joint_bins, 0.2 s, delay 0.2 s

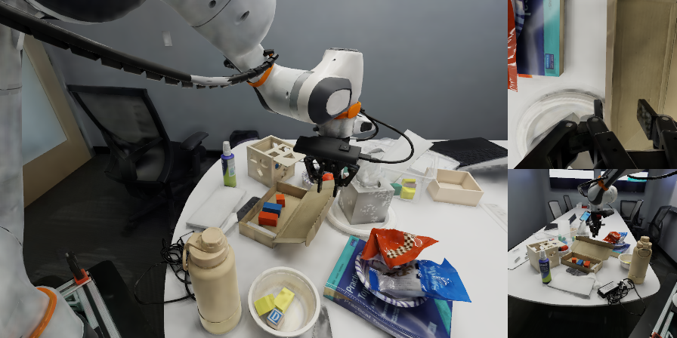R joints -7 22 0 -109 -3 133 -20, 624 -84 176, 1 -3 -100, -24 97 -3, 39. Camera 113 -340 587, 58 62 -53, 72 -70 -3

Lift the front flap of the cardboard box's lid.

129 132 127 126 126 134 130 111
